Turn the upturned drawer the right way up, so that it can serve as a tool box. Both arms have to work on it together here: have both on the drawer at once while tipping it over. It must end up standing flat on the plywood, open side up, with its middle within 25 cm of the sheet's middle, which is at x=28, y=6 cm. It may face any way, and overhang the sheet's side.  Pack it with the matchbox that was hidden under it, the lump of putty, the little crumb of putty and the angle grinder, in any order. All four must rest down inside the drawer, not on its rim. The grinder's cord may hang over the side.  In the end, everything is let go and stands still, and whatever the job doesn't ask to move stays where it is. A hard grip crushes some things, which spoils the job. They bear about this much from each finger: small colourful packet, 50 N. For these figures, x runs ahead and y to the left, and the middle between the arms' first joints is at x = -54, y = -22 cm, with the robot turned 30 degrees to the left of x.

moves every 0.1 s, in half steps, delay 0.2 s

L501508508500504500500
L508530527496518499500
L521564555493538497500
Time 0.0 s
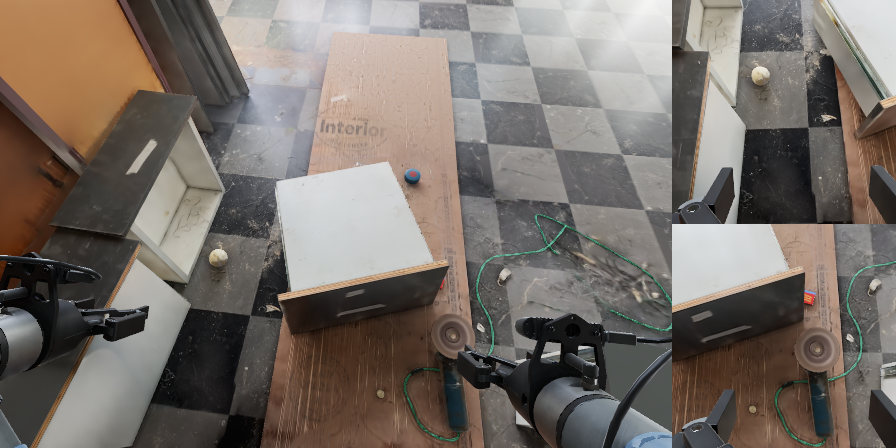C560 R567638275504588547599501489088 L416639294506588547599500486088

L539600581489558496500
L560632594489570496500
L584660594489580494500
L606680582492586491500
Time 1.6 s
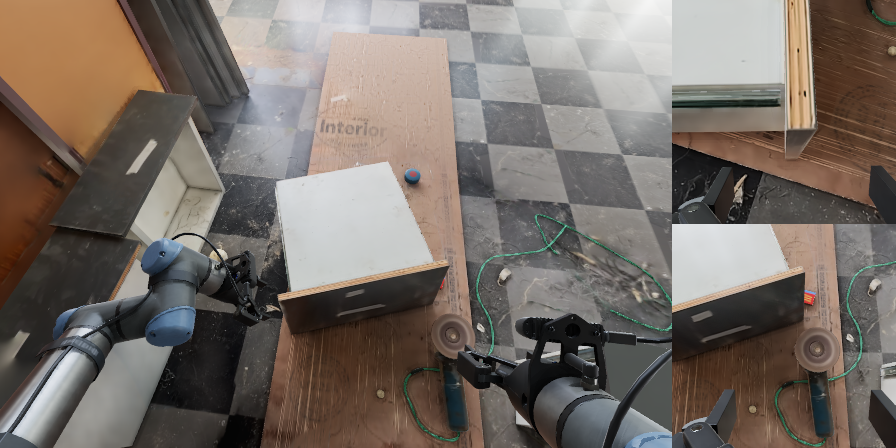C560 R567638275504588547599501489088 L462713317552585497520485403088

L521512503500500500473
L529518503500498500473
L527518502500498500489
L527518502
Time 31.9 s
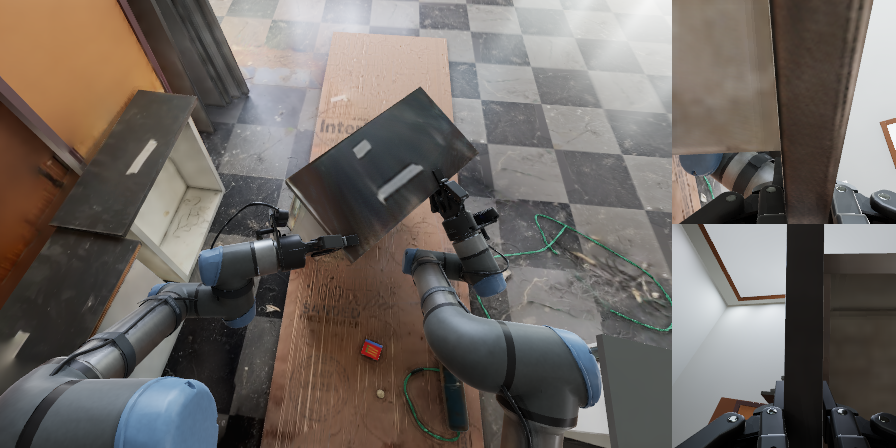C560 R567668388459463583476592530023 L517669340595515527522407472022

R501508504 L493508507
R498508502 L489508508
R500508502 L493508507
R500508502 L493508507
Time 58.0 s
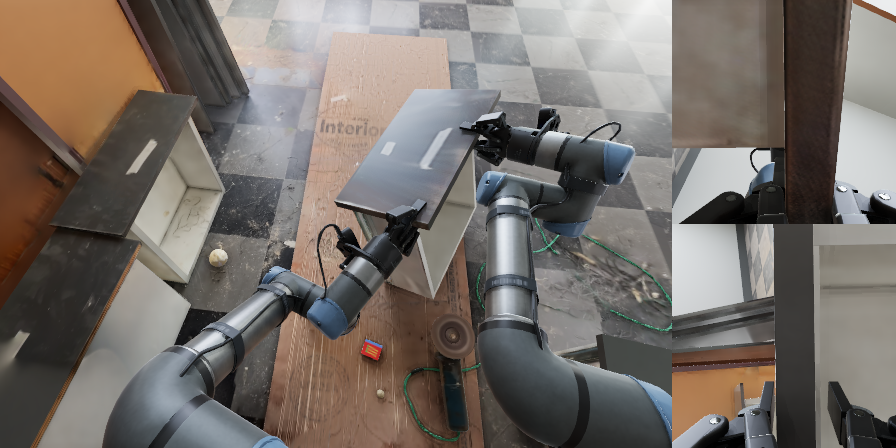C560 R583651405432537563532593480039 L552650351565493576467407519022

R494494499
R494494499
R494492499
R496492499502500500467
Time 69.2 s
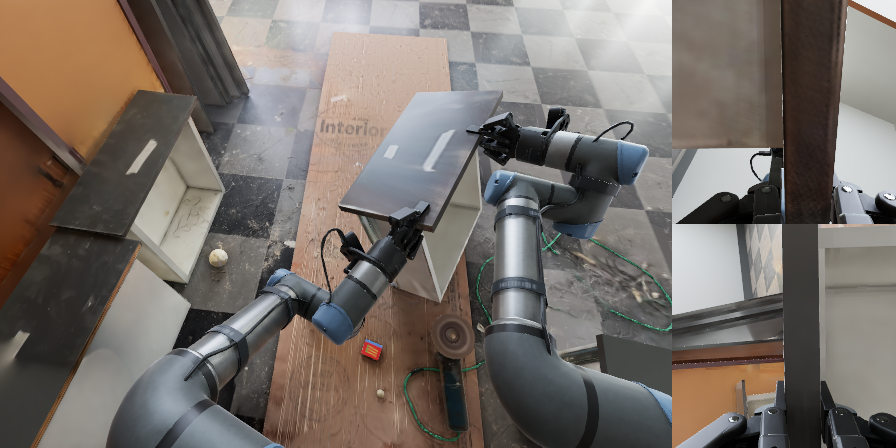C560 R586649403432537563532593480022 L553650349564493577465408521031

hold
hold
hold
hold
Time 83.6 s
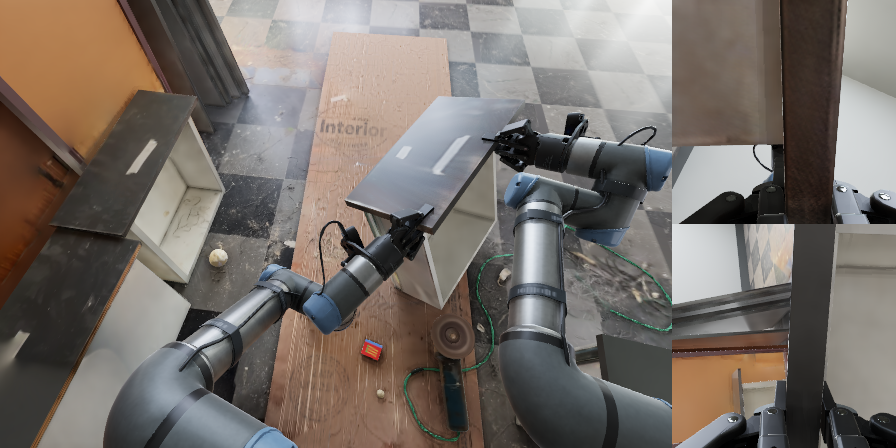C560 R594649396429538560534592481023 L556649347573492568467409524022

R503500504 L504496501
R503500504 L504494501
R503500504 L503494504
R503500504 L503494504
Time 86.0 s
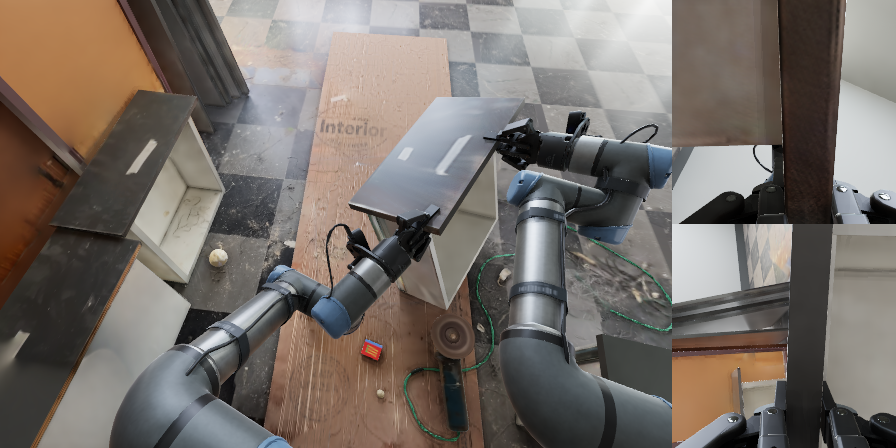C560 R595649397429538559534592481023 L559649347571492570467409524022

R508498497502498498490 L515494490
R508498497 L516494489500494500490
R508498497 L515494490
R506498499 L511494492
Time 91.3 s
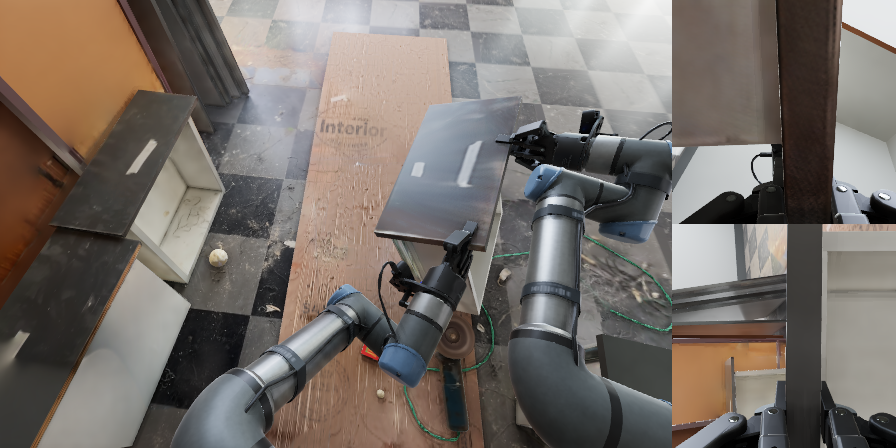C560 R602649394427540555538591484022 L576648337553493585462409517022

R506502497 L509502494
R506502499 L510502496500496500490
R506502499 L510502496
R504502499 L508502497
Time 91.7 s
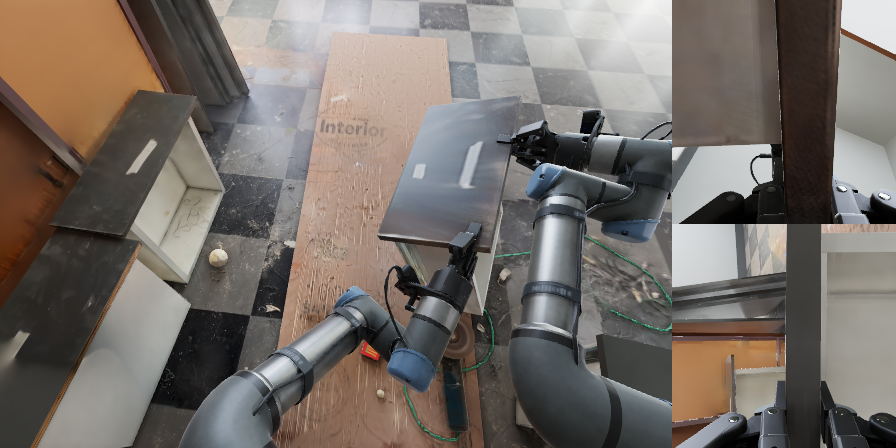C560 R602648394426540554538591485022 L578648336552493585461409516022

R504502499 L506502497
R504502499 L508502497500498500490
R504502499 L508502497
R504502499 L508502497500496500490
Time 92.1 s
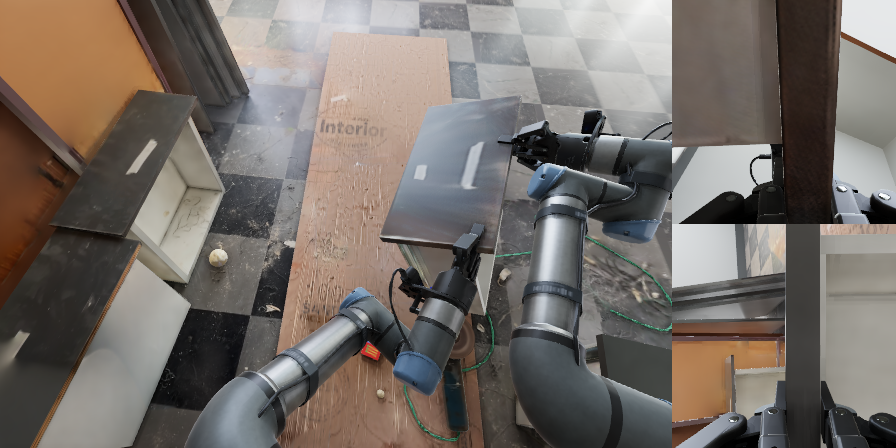C560 R603648394426540554538591485022 L579648336550493586461409515022

R502502498 L506502497
R504502497 L506502497
R502504500500498500490 L504502497
R502502500 L506502497
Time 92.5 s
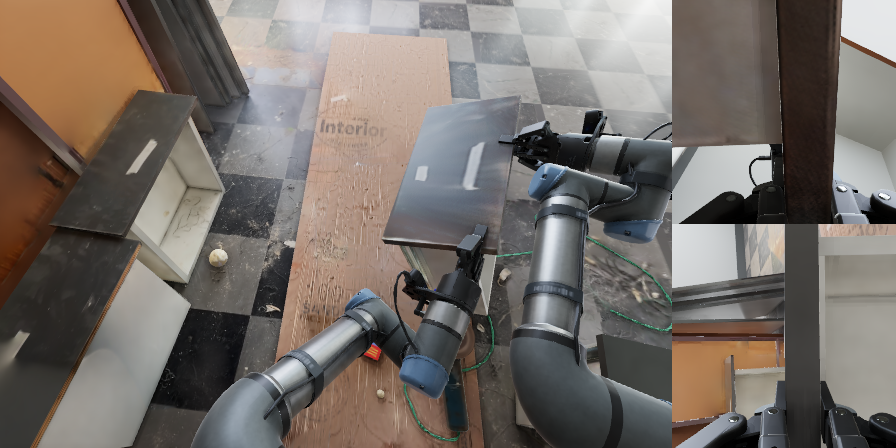C560 R603648394426540554538591485022 L580648335549493587461409515022

R502502500 L506502499498498500490
R504504499 L506502497
R504502499 L506502497
R502502500 L506502497500498502490
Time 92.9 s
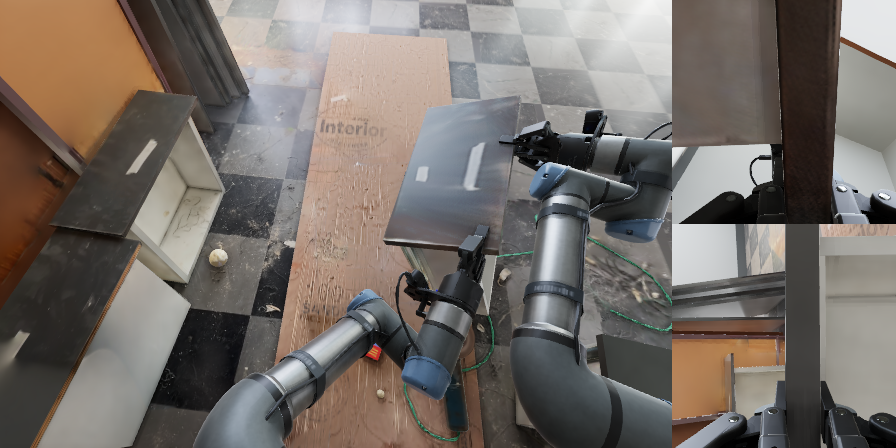C560 R604648394426540554539591486022 L581648335548493587461409515022

R504504499 L506502497
L506502497
L502502500
L502502500
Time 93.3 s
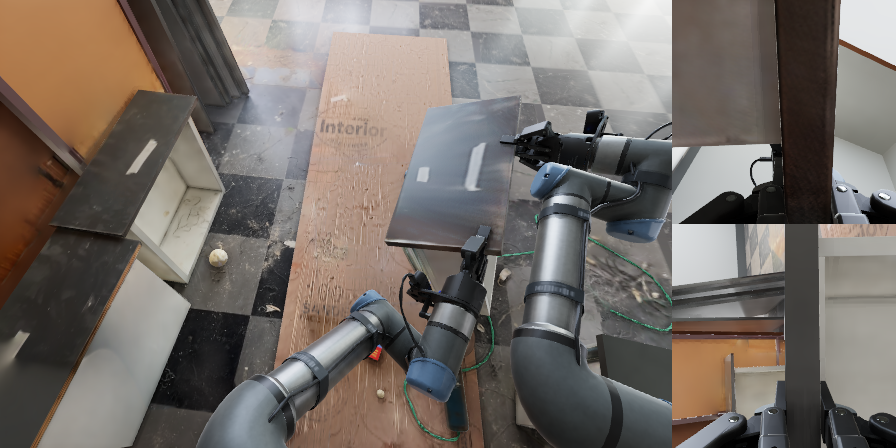C560 R604648393426540554539591486022 L581648335547494588461409515022

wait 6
R498502500 L498502500
R496502501498500498490 L496502501500500498490
R492502503 L494502501
R490504504497500496490 L490502504
R488502504 L488502504500500498490
R486504504499500494490 L485504506497498496490
R485504506 L483504507
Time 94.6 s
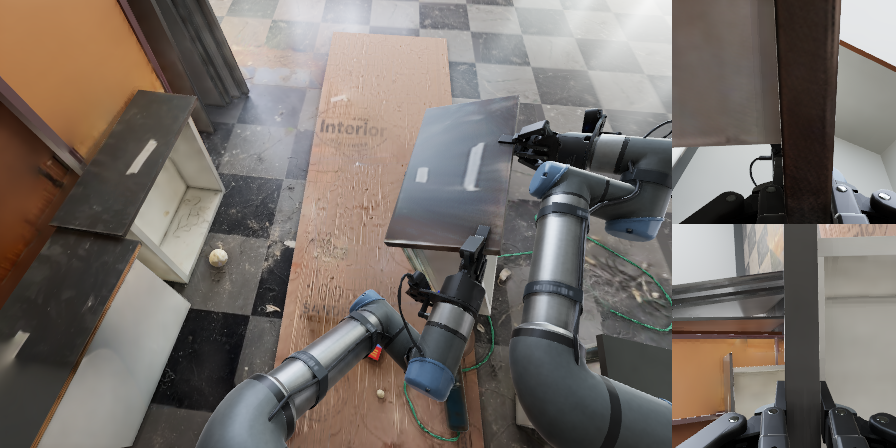C560 R603648394426541553539591485022 L581648335547493588460409514022

R483504507497500494490 L481502507497500496490
R481504507 L477502508497500496490
R481504507497500494490 L479504507497500494490
R477504508497500492490 L475504508497500494490
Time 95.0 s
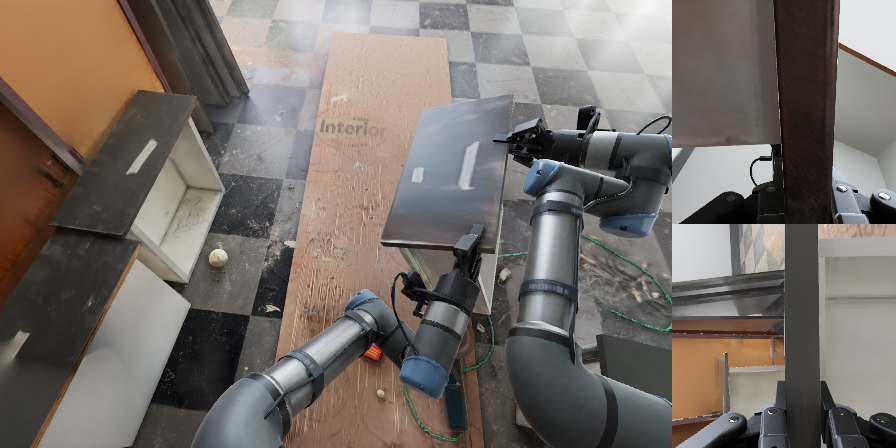C560 R600649395427543553542590485022 L578648336547493588458411515022

R477504508497500492490 L475504510497500494490
R475504508497502492490 L473504510497500494490
R475504508497502494490 L475504510497500494490
R473506508497500492490 L471506511497500494490
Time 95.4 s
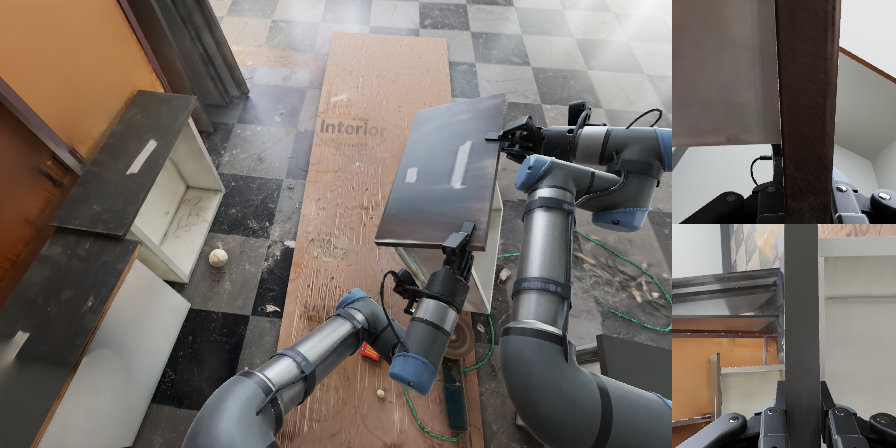C560 R596649397429547552545587483022 L574649337547492588454413517022

R475506508497500492490 L473506510497500494490
R475506508497500492490 L473506510497500494490
R475506508497502492490 L473506510497500494490
R475506508497500494490 L473506510497500494490
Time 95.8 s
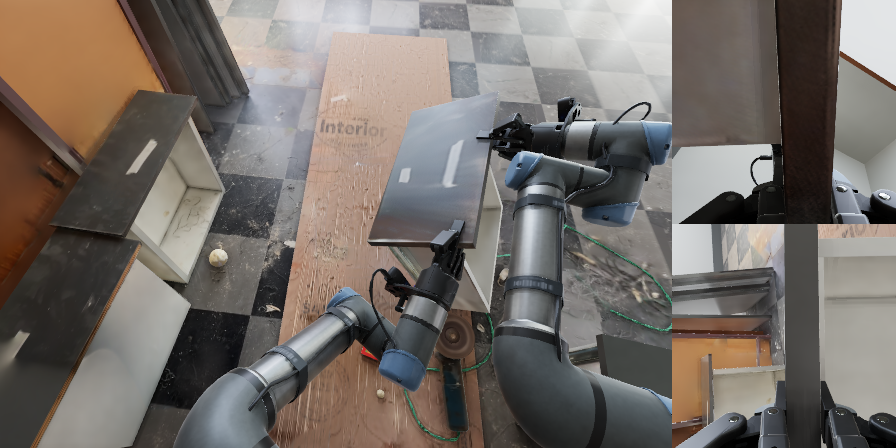C560 R591650398431551552549585482022 L569650339547491588451415518022

R475506506497500492490 L473506508497498492490
R475506506497500492490 L473506510495498493490
R475506508497502492490 L471508511495498493490
R477506508497502494490 L471506511497500494490
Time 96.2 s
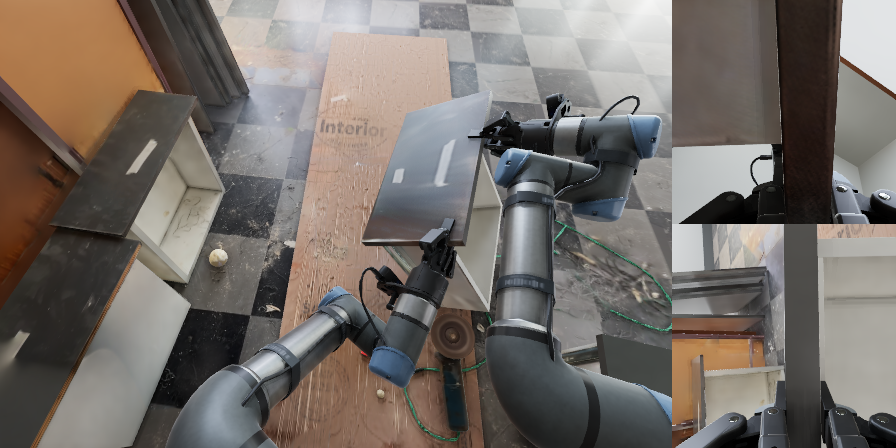C560 R587650400433554551552583481022 L565650340546491588447417519022

R475506508499502494490 L471508511497500494490
R477506506499502492490 L473506510497500494490
R477506506499502492490 L473506510497500494490
R477506506497500492490 L473506510497500494490
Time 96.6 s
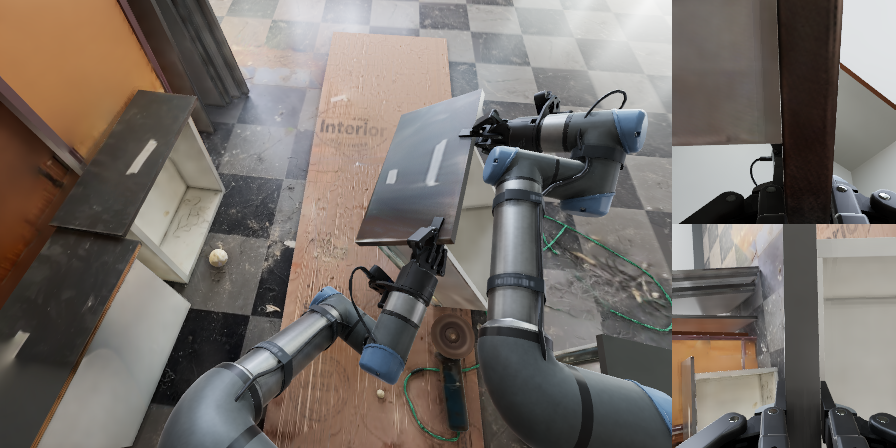C560 R582651401436557551555581479022 L560652342546491588444420520022

R475506506497500494490 L473506510497498494490
R475508506497500492490 L473508510497498492490
R475508508497502494490 L471508511497498492490
R475508506497502492490 L471508511497500492490
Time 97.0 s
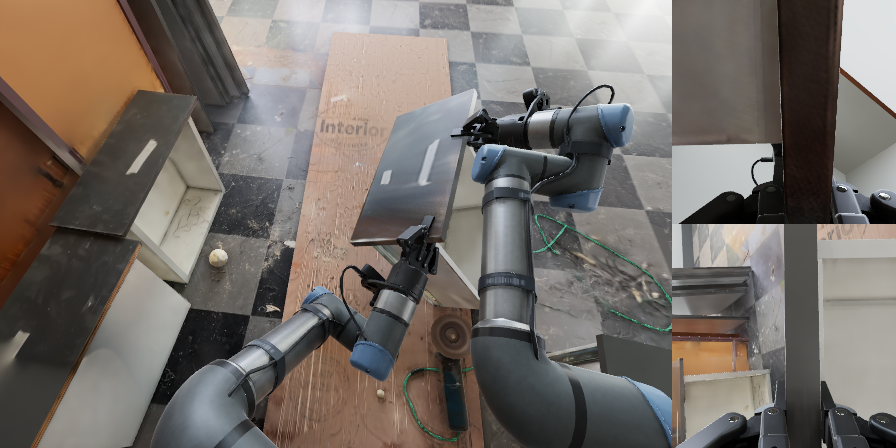C560 R578652403439561551559578478022 L556653343545490589441422521022

R477506506499502494490 L473508510497500494490
R477508506499502492490 L473508508497500494490
R475508506499502492490 L473508510497498494490
R475508508497502492490 L473508510495498495490
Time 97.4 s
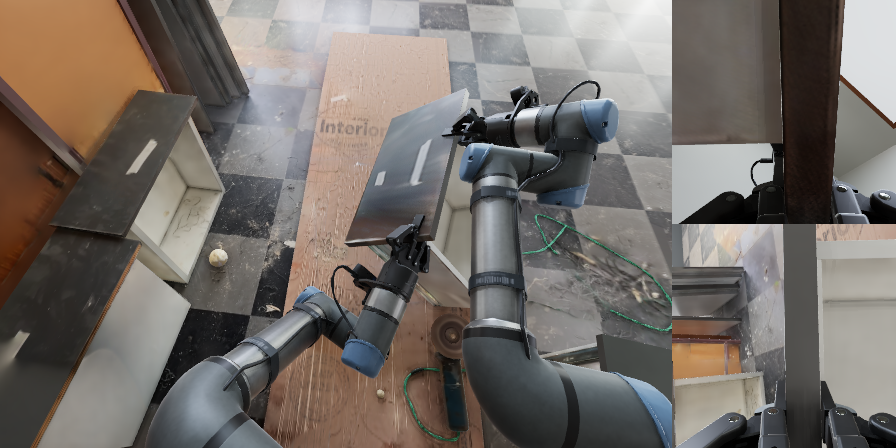C560 R573654404442564551562575477022 L551654345545490589438425523022

R477506506497502494490 L475506510497500494490
R475508506497500494490 L473508510497500492490
R475508508499500494490 L473508510497500492490
R475508506499500492490 L473508508497498492490
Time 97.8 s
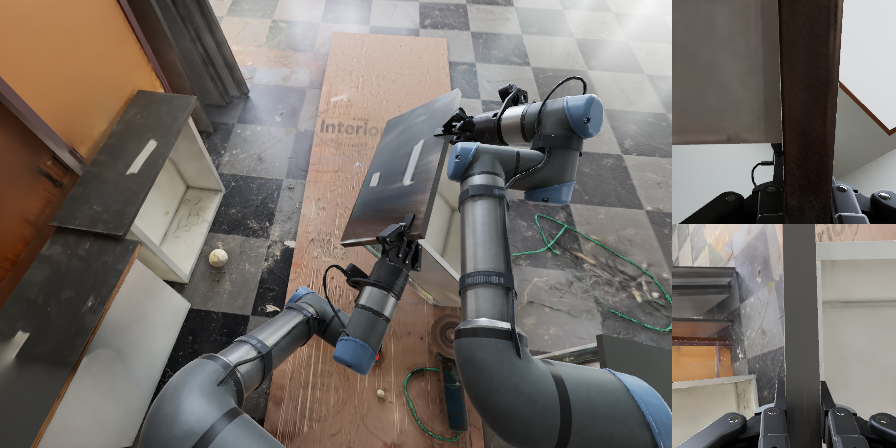C560 R570655406445567550565572475022 L547656347544490589435428524022

R475508506499502492490 L473508510497498494490
R477508506499502492490 L473508508497498494490
R477508508499502494490 L473508510497500494490
R484504503 L481506507
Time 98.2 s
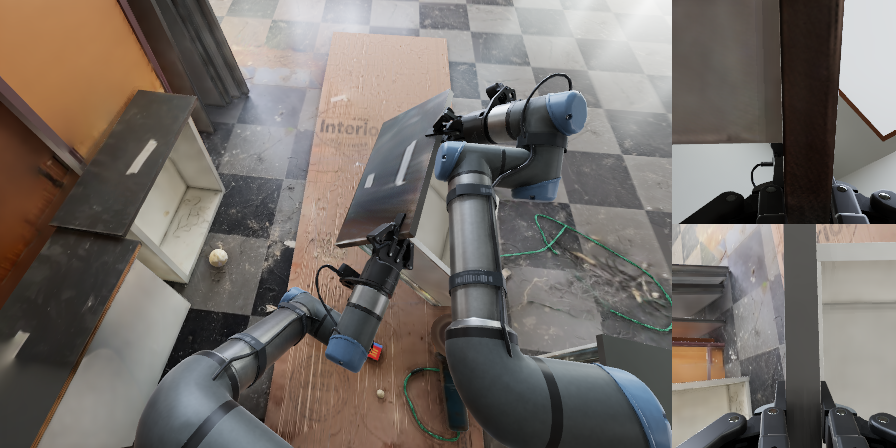C560 R565657408449570550568568475022 L543658348543490590432431525022

R486504504499502496490 L485504506497500496490
R484504503 L485504505
R485506505499500496490 L483506505497498496490
R486504502499500496490 L485504505499500496490
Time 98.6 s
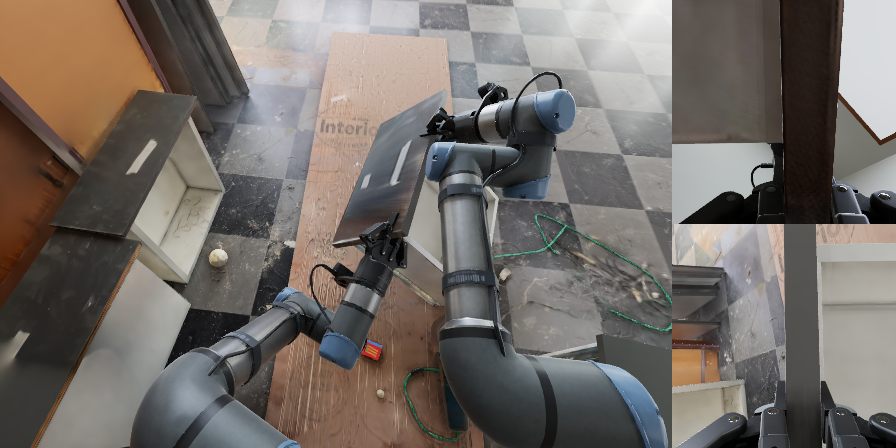C560 R562659409451571551570566474022 L539659350543490590430433526022

R486504502 L485504505
R486504504499502496490 L485504506499500496490
R488504502 L488504504
R490502502499502496490 L488502504497498496490
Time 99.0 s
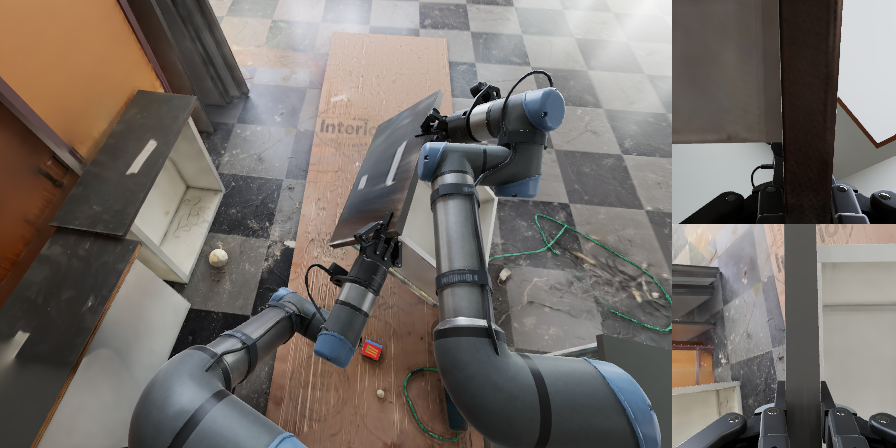C560 R560659410453572550571565474022 L537660350543490590429435526022

R490502502 L488504504
R490502502 L488504504497500496490
R492502501500500498490 L490502504
R492502501 L490502504
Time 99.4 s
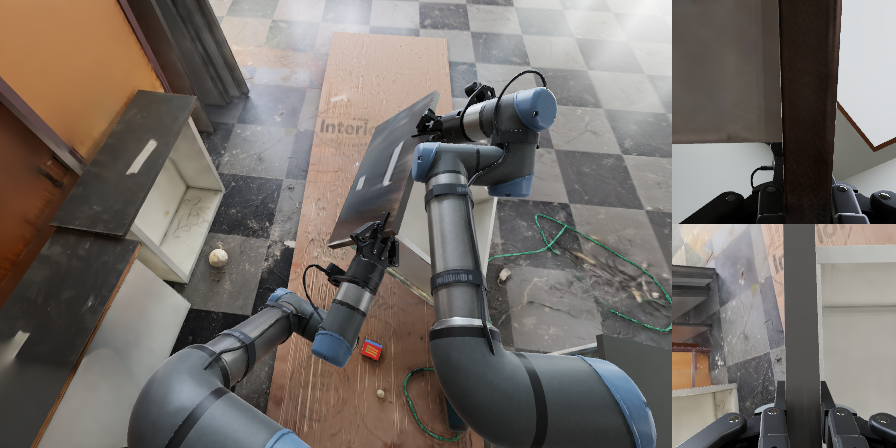C560 R558660410454573551572564473022 L536661351542490590428436527022

R492502501 L492502501
R492502501500500498490 L492502501500498498490
R492502501 L492502501
R492502501 L492500503
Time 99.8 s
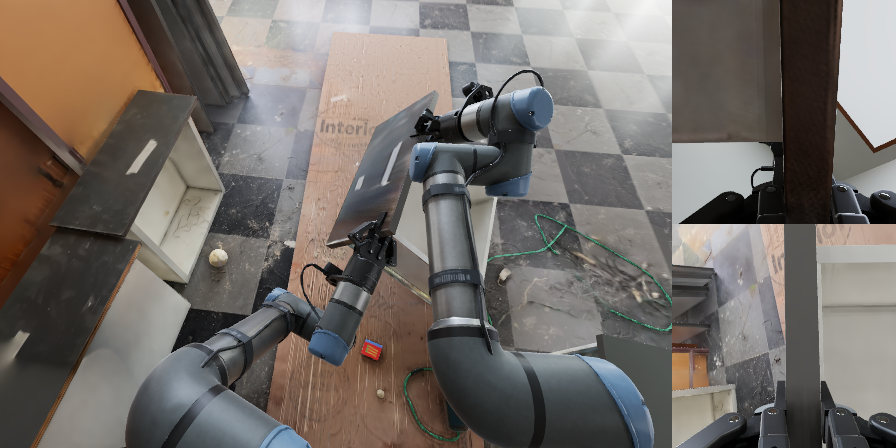C560 R557661411455574551573563473022 L534662352542490590428437527022

R494500501 L494500503
R492502501500500498490 L492502503500500498490
R492502501 L492502501
R492502501 L492502501
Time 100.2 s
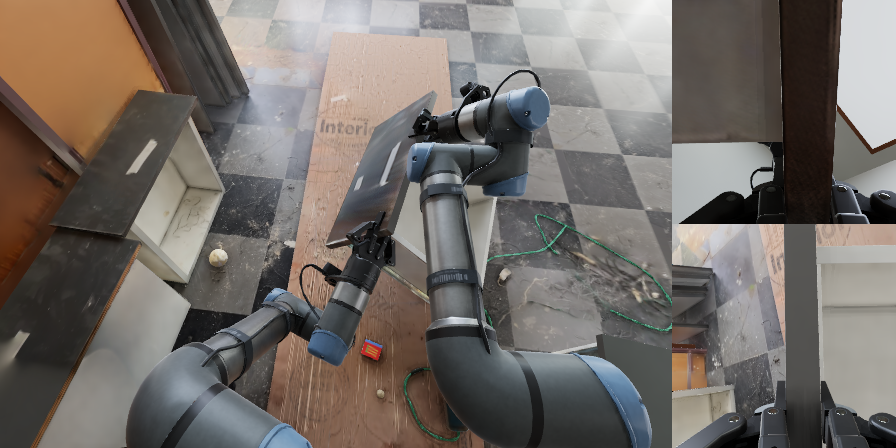C560 R556661411456574551573562473022 L534662352542490590427437527022

R494500501 L494500501
R494500501 L494500501500500498490
R494502501500500498490 L494500503
R494502501 L494502501
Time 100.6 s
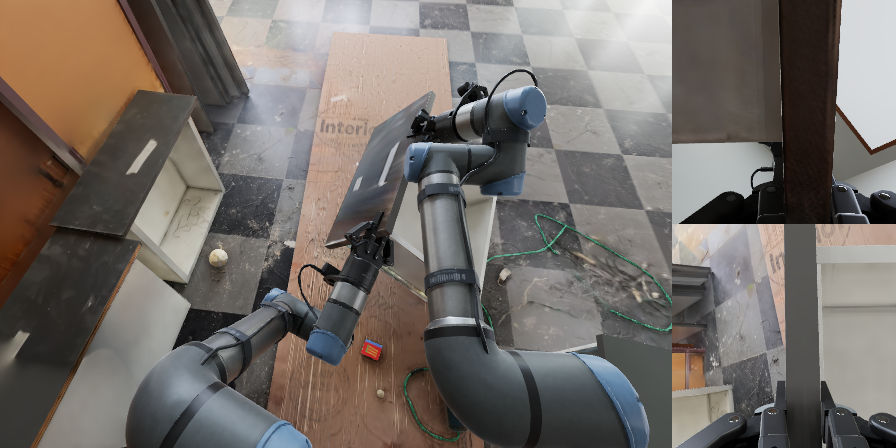C560 R555662411456575550574562472022 L533662352542490590427438527022

R494502501 L492502501
R494500501 L494502501500500498490
R496500501 L496500501
hold
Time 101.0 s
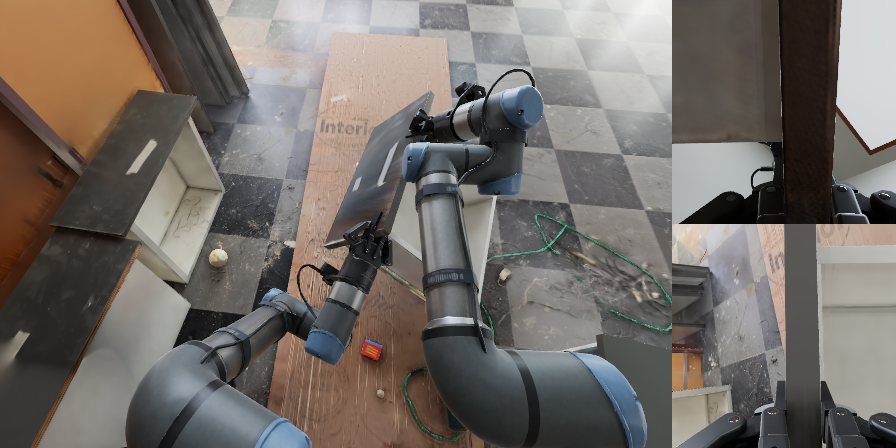C560 R555662411457575550574561472022 L532663352542490590426438527022

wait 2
R496500501 L496500501
R494500501500500498490 L494502503498498498490
R490502504 L490502504
R490504504499502496490 L488504504497500496490
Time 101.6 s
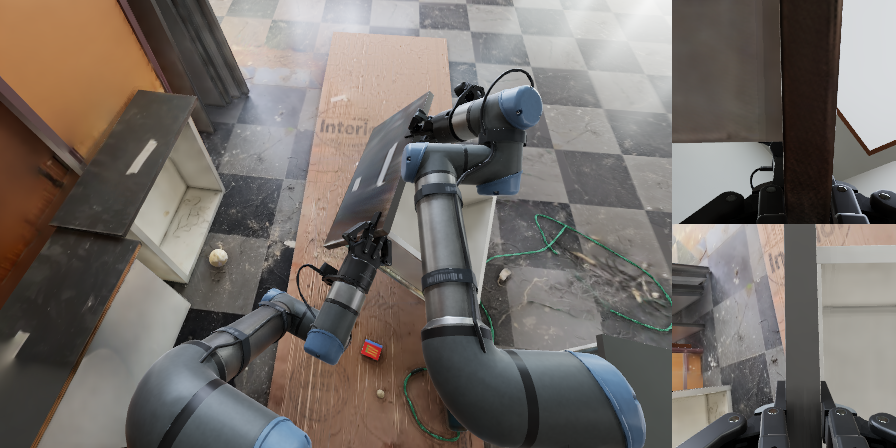C560 R554662412457575550574561472022 L532663352542490590426439528022

R486506504 L486506504
R486506504499502496490 L486506504499500496490
R485506505499500494490 L485506505499500496490
R483508507499500494490 L483508507499500494490
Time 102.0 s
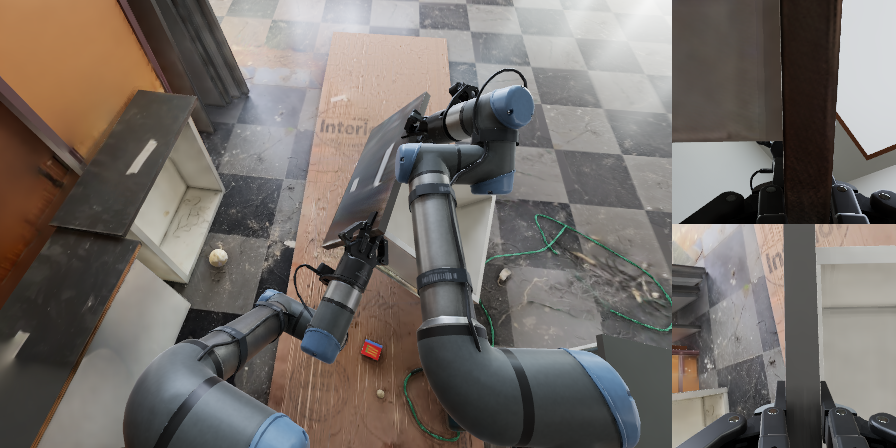C560 R552664412459576550575559471022 L529664353541491591425441528022

R479510507499500494490 L479512509497500494490
R479512507499502494490 L479514509497498494490
R475514510499502492490 L475518510497498494490
R475516510501502492490 L473518510497498492490
